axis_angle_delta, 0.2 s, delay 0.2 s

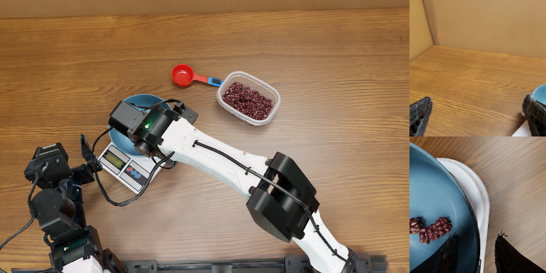R 300 123 97, 25 1 -97, -55 -82 -15, 32. L 275 344 181, 95 27 -17, 27 -96 0, 90. Camera 31 28 897, 34 0 -94, -3 -100 -1

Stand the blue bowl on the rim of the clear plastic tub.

right position: 0.3 -0.3 -0.2; rotation: -0.77 -0.30 -0.56 0.4; gripper: 3.3
left position: 0.0 0.0 0.0; rotation: -0.66 0.67 0.34 0.1
